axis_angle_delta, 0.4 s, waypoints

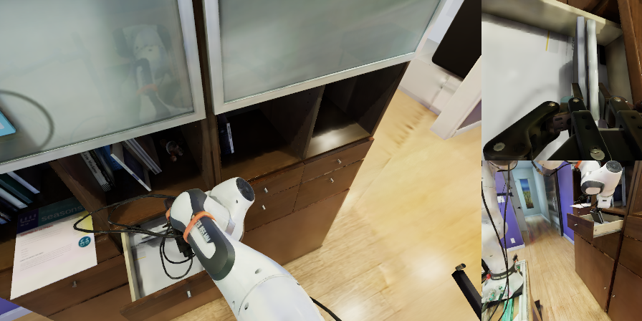R 693 111 343, 33 64 -70, 90 1 43, 19. Camera 229 63 1123, 61 -27 -74, -40 -92 0

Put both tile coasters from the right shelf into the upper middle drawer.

position: 0.4 0.2 -0.3; rotation: 0.54 -0.76 0.36 0.6; gripper: 0.0
